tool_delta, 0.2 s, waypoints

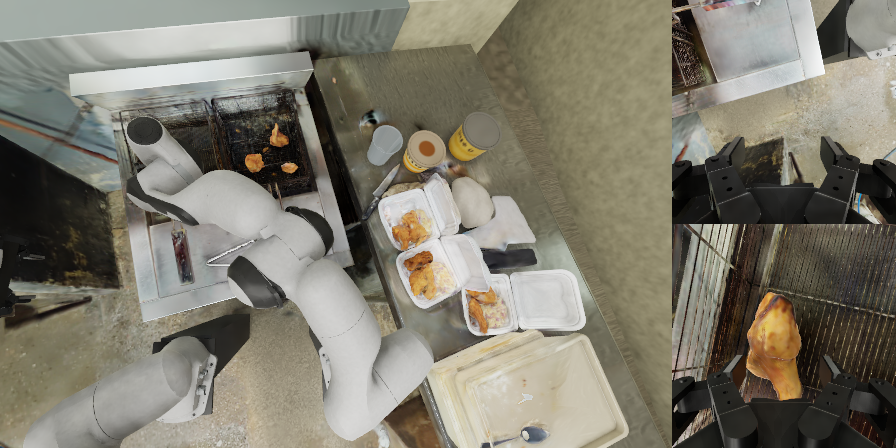R -415 934 389, -26 96 13, 86 17 48, 67. L -495 639 27, 1 100 0, 1 0 -100, 66. Camera 965, 15 96 23, 99 -15 0

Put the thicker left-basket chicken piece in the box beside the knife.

R512494526500503503501 L499499501500500499499
